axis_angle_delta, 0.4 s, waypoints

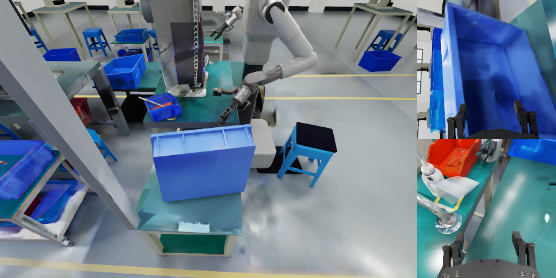R 263 -430 156, 75 32 -58, 40 -92 1, 72. L 232 545 59, 61 69 -40, -1 -49 -87, 72. Camera 276 1208 622, 1 -70 -71, -100 -2 0

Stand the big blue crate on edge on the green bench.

left position: -0.7 0.9 0.0; rotation: 0.87 0.09 0.48 11.5
